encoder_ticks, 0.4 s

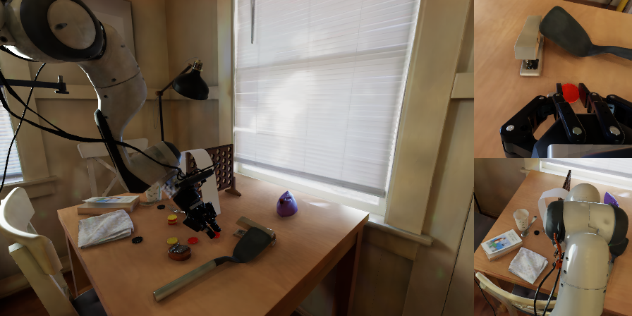R joints 9 41 7 -109 -72 125 -37, 612 15 29, 24 -70 -67, -94 -33 0, 31. Camera 184 -509 429, 69 69 -23, 70 -71 0
2155,2510,2123,803,1229,3469,1624,31

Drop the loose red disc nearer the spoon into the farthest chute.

2027,2390,2208,701,1408,3623,1448,0
